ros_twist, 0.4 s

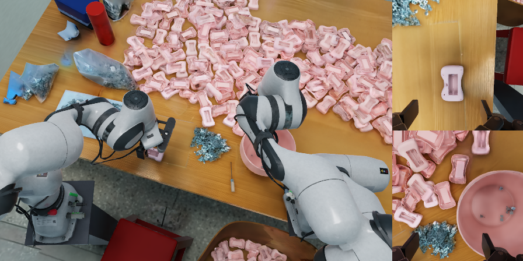R 241 -255 208, 7 7 -100, -73 -67 -10, 89. L 184 122 113, -1 0 -100, -95 32 1, 89. Camera -264 -29 1292, 39 -2 -92, -2 -100 1

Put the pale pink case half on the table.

right_twist: {linear: {x: 0.002, y: 0.001, z: 0.000}, angular: {x: 0.00, y: 0.00, z: 0.00}}
right_gripper: {position: 0.090}
left_twist: {linear: {x: 0.001, y: -0.001, z: 0.001}, angular: {x: 0.01, y: 0.00, z: 0.00}}
left_gripper: {position: 0.090}
